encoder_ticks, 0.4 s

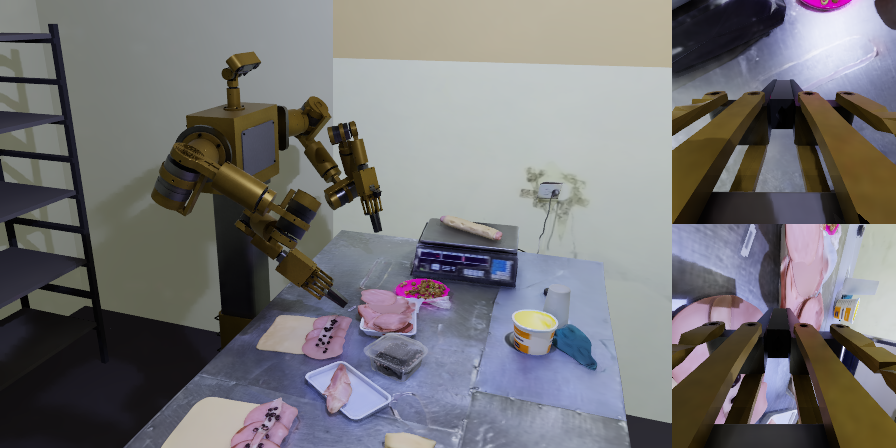R joints -29 83 -22 -119 7 113 26, 399 -206 67, 78 16 -60, 59 12 80, 0. L joints 43 93 -53 -122 -27 143 -49, 378 253 144, 30 -13 -94, -40 -92 0, 0. Camera 932 -1743 914, -32 88 -34, 94 34 0
1712,2996,1795,692,2123,3339,2339,0,2537,3102,1442,658,1741,3674,1491,0

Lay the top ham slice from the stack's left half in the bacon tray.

1648,3194,1826,918,2069,3379,2302,0,2537,3102,1442,658,1741,3674,1491,0
